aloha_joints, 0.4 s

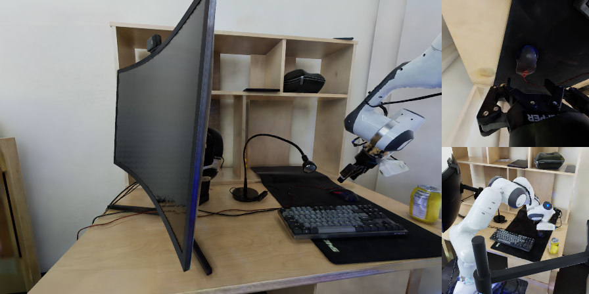R joints -36 39 15 -106 43 164 -82, 676 -261 82, 50 14 -85, -27 96 0, 88. Camera 21 417 362, 97 -16 -17, -16 -99 1
[-0.632, 0.673, 0.265, -1.849, 0.749, 2.856, -1.438, 1.00]

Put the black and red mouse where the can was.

[-0.672, 0.815, 0.328, -1.794, 0.764, 2.957, -1.476, 1.00]
